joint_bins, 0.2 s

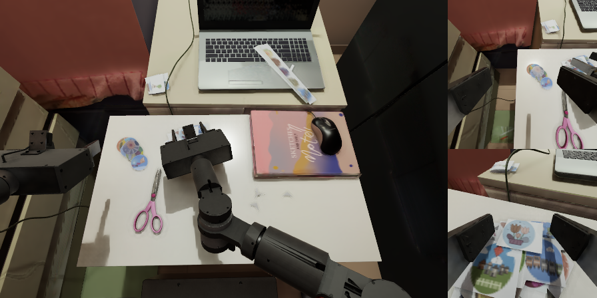R joints 157 -114 -11 33 18 -41 -100, 624 43 35, 80 26 -54, 31 -95 0, 72. L joints -126 -90 142 -119 6 115 -50, 516 263 164, 67 1 -74, 2 -100 0, 86. Camera 313 -39 599, 41 -3 -91, -2 -100 2

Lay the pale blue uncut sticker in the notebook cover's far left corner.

128 126 126 124 129 130 128 214 128 128 128 128 128 128 128 255
